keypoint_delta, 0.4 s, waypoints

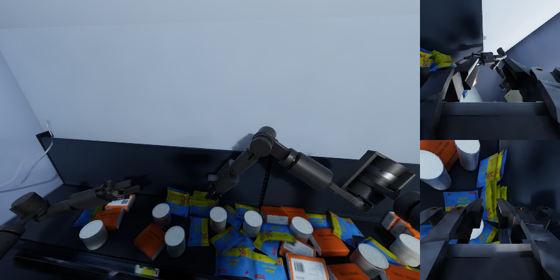R -1 485 461, -44 85 30, 11 -28 95, 22. L -295 403 413, 95 -26 16, -16 -88 -45, 43. Base. Camera 653, 0 44 90, 100 -1 0

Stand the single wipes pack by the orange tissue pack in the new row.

R507483494499501496500498504 L500500500499497498501505502
